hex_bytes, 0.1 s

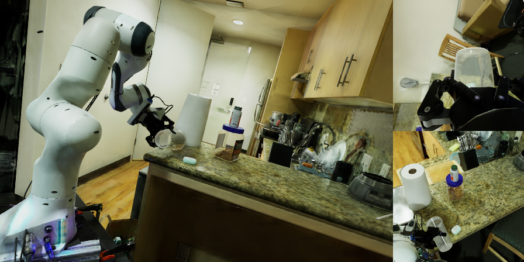R -65 259 968, 66 30 -69, -44 89 -4, 82. Camera 345, 4 19 98, 97 -22 0

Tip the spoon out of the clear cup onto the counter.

7F97CF7E58278297AE891
